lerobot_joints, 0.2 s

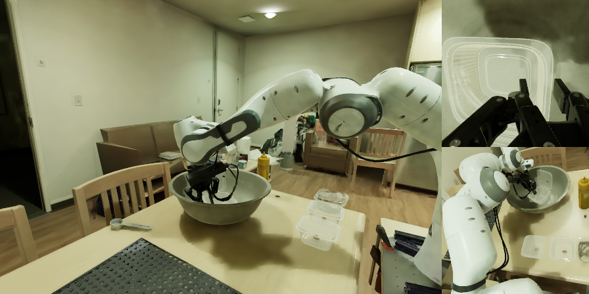R joints 26 59 -23 -64 9 110 41, 710 108 47, -15 -22 -96, 52 82 -26, 34. Camera 229 747 463, 54 -81 -23, -83 -56 2
{"j1.pos": 25.9, "j2.pos": 59.3, "j3.pos": -22.5, "j4.pos": -63.8, "j5.pos": 9.4, "j6.pos": 109.7, "j7.pos": 41.5, "grip.pos": 38}

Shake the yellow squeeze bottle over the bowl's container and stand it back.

{"j1.pos": 25.6, "j2.pos": 55.2, "j3.pos": -23.0, "j4.pos": -60.4, "j5.pos": 9.9, "j6.pos": 101.1, "j7.pos": 43.3, "grip.pos": 85}
